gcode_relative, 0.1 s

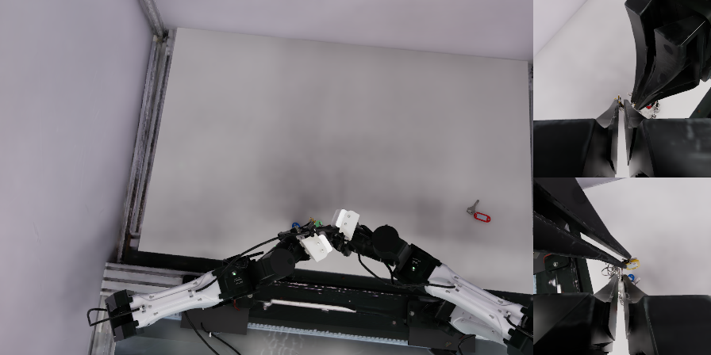R 171 60 205, 27 91 -31, 95 -29 -4, 1. L 175 86 225, 69 -65 -32, -72 -63 -27, 3. Camera 11 173 1369, 23 3 -97, 11 -99 0

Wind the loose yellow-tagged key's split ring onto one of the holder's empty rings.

T1 G91 G1 X-0.9 Y0.4 Z0.0 A0.0 B0.1 C0.3 S0.0
T2 G91 G1 X0.3 Y0.2 Z-0.2 A0.0 B0.0 C0.0 S0.0
